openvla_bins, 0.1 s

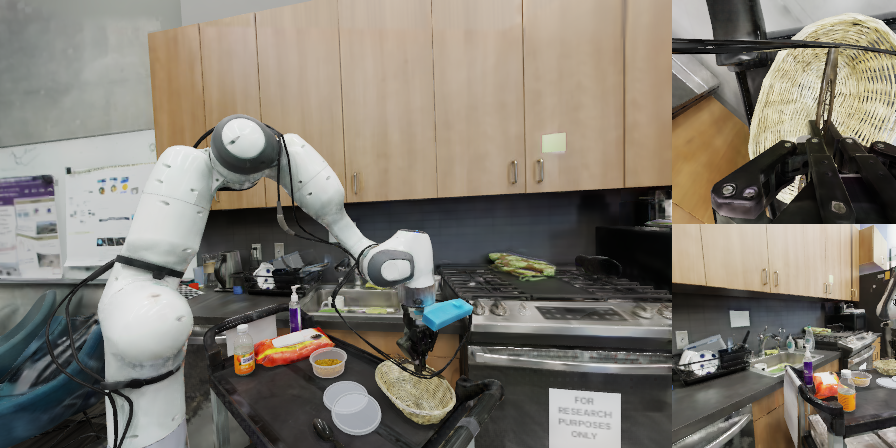R 211 357 688, 7 100 6, -84 9 -54, 11. Camera 495, -5 -100 -4

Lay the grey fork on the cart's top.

128 128 128 128 128 129 1
